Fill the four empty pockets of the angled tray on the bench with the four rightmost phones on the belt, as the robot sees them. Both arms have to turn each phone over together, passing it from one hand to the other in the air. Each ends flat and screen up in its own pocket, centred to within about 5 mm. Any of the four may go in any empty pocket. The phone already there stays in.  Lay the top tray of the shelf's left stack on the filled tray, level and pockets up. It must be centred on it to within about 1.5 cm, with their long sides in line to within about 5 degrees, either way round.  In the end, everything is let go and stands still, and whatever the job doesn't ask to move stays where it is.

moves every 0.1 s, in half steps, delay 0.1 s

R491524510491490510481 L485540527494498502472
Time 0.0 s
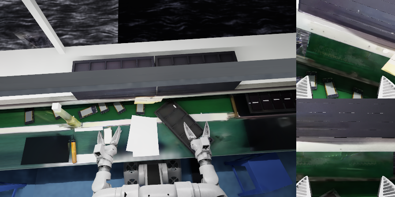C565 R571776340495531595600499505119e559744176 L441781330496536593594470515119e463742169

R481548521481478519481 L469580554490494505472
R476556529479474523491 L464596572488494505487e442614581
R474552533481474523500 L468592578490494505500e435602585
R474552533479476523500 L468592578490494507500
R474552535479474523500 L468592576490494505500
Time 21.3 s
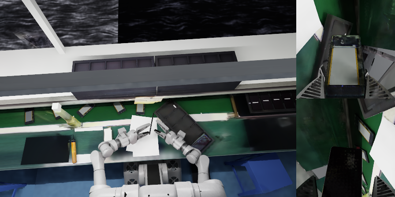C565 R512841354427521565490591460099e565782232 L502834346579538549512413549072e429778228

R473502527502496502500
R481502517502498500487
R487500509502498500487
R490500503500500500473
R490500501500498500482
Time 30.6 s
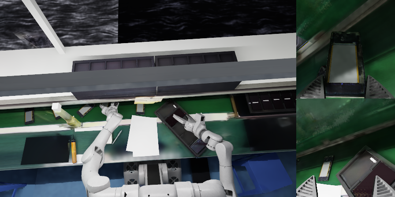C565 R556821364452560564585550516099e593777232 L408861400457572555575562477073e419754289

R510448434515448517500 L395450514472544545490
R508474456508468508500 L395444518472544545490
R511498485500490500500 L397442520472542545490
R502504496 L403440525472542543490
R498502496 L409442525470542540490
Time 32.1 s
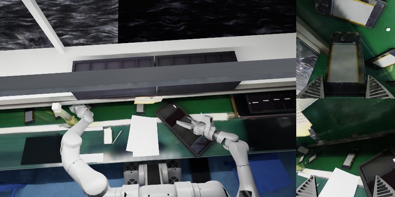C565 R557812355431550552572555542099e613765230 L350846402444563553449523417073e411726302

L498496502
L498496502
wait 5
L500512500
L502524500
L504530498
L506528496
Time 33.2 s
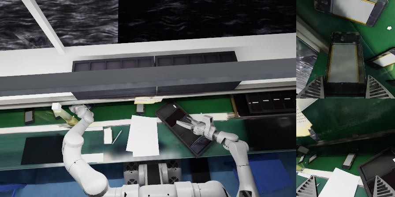C565 R557812355431550552572555542099e613765230 L349847402443562553448523418073e412728302

L506520496
L506516496
L508512496
L510510493
L517506489
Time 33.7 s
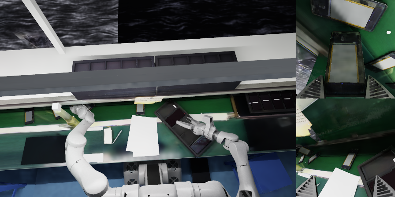C565 R557812355431550552572555542099e613765230 L350850402443563553448523418073e414731303

L515504483500498498490
L517500483502496498490
L521500481502494496490
L525502479502494496490
L525502479504492496490
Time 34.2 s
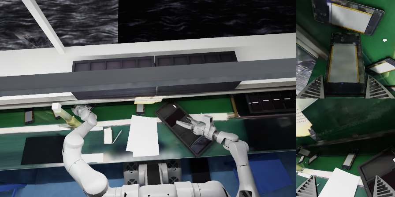C565 R557812355431550552572555542099e613765230 L355850398442563552451525416073e412729301

L525502479504492496490
L527504477504492496490
L529506476502492494490
L529506478502492494490
L529506480502492494490
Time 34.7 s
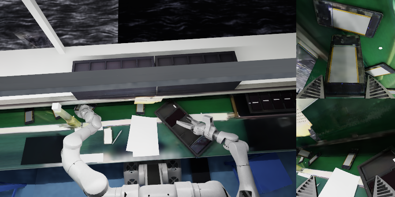C565 R557812355431550552572555542099e613765230 L361850393441563551457529414073e410729300

L529504480504492496490
L531506480504492496490
L531508480502494494490
L525508487
L510506493
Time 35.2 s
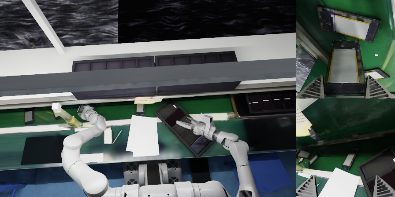C565 R557812355431550552572555542099e613765230 L367850390440563549463533413073e410729300

L502504496
L502504496
L502504496
L502504496
L500504498
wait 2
L510478495504496492490
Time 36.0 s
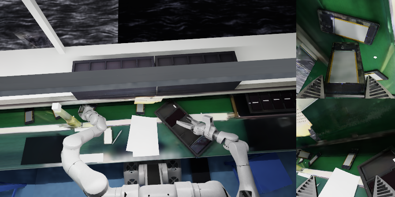C565 R557812355431550552572555542099e613765230 L368850389440563549464533413073e409728299

L521454491509492484490
L539444488518486471490
L551450485522480461490
L565466476525478451490
L576480466527476445490
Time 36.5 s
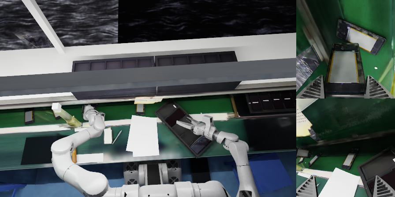C565 R557812355431550552572555542099e613765230 L379841387452571551484550415073e399721292

L578494458527474445490
L577506452525474445490
L579512450525476445490
L583514450525476443490
L585516453525476443490e478506427
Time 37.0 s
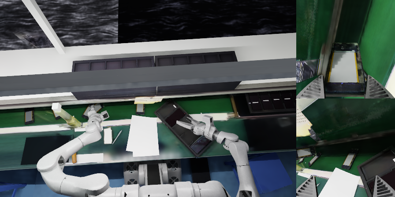C565 R557812355431550552572555542099e613765230 L401837381477575562533566433073e388720274

L582512456527476445490e484508435
R496502498498502504500 L587526445525478443490
R492504498496504506500 L589520451525476441490
R484512497493508512500 L586504465523474443490
R476516497489510515500 L588504463519476443490
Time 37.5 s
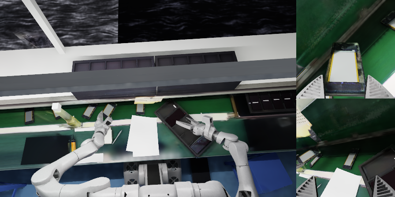C565 R556813354431549553571558539099e611766229 L423837373497564577576551461073e385722261

R468520494485514523500 L590502463507476440490
R464522494483518527500 L590502465495476440490
R460526494483520527500 L590494473485478441490e499508484
R458526494480520529500 L591490475477482441490e497496486
R458526494480518529500 L592502459471484440490
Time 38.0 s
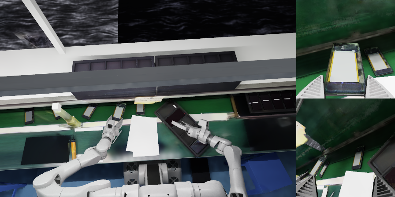C565 R547818353429542556561576521099e601772227 L444836366513563577598504481073e385726258

R460526494480518529500 L588498463469484440490
R460526494482520529500 L586486475471484440490
R458528492480520529500 L585484479473484440490
R458528492480520529500 L583484480473482440490
R460528492480520529500 L579488480473482442490e505524490
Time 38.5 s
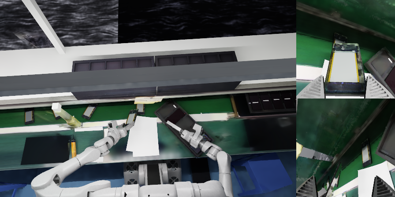C565 R537825351428534561541591498099e586777223 L466837356539568562586449502073e384724257

R460528492480520529500 L581488480473482442490e507534486
R462528492480520529500 L589508455465484440490
R462528492480520529500 L588504459467486440490
R462530492481520527500 L586494473471484440490
R460530492481520527500 L586496469469484440490
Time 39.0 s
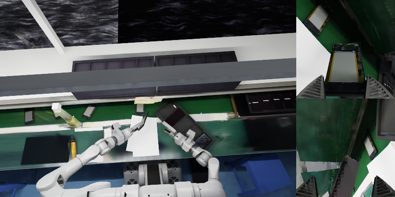C565 R527831349431527567516596478099e572779220 L487834350563556554546417531073e386732255

R460530492480520529500 L588496467467484440490e527574481
R462530492480520529500 L555498481482490465490e521552483
R462532492478520529500 L525506483493498488490
R478520495487512517500 L504502494
R492510498496504506500
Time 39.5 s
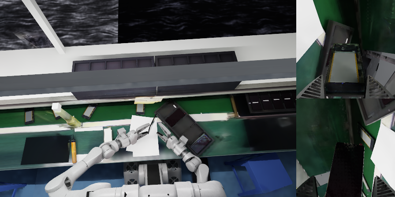C565 R517837347436522574489592462099e559778218 L500833345574543551516414548073e390742253

R504504500
R504502500
hold
hold
R489506521498504498500
R476512543498506496500
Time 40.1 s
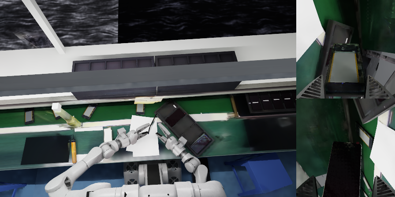C565 R516839347437522574487591461099e557778218 L500833345575543551516414548073e390742253

R469510548
R474510545500504498500
R478508533
R483506525498502500500e501504510
R489506515498502500487e510504503
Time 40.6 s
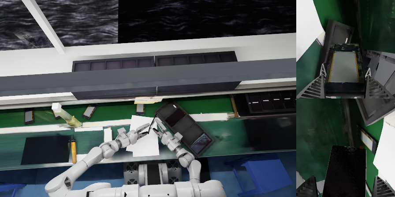C565 R510841357439524576487591461099e553778223 L500833345575543551516414548073e390742253

R497506510500502498487
R500504506500500498473
R498504504500500500482
R500502502500500500491
R500502500500500500492
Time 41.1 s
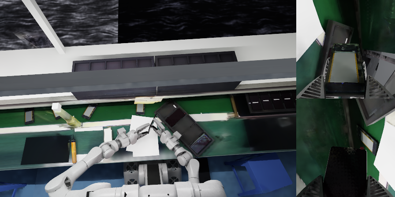C565 R509841358440524576487591461075e554779224 L500833346575543551516414548072e390742253

R500502500500500500492
hold
L494498494500500500534
L489494489500500500534
R506498494 L477488483500500500524
R511496489 L465484480500500502500
